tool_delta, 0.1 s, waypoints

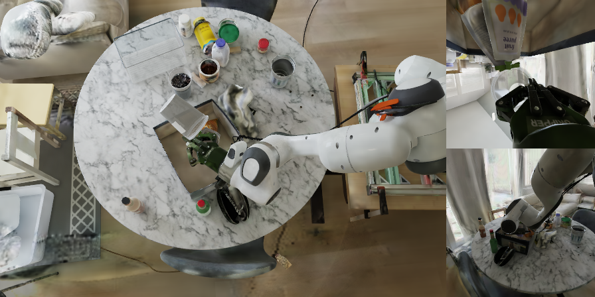R -119 1028 354, -77 24 60, -63 -6 -78, 6. Camera 1232, 0 95 30, 100 0 0

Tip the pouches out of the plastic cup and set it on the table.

R483510501498492499494
